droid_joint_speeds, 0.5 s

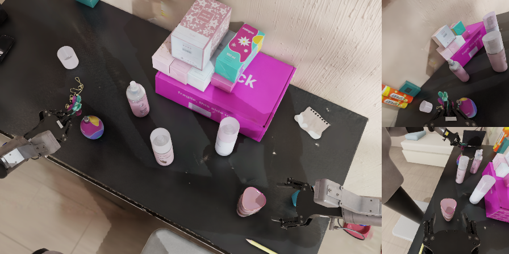R joints 71 64 -80 -100 49 8 68, 341 -82 184, -20 79 -57, 97 24 -1, 70. L joints 55 26 -57 -119 -10 -6 -44, 308 471 160, 90 -13 -42, -37 -71 -59, 4. Camera 120 31 1030, 32 17 -93, 46 -89 0

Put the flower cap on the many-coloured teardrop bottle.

[0.00, 0.00, 0.00, 0.00, 0.00, 0.00, 0.00, 0.01, 0.01, -0.07, 0.06, -0.11, 0.06, 0.09, 0.07, 1.00]
